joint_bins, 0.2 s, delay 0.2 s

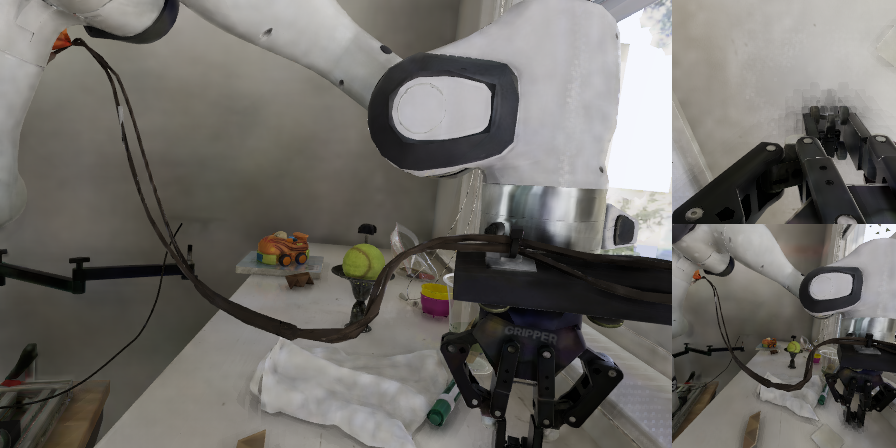R joints -11 21 -21 -103 10 126 -92, 567 -324 21, 4 -2 -100, -84 54 -5, 24. Camera 317 -586 240, 28 95 -14, 96 -27 8

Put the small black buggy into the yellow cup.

129 123 128 128 126 124 130 0
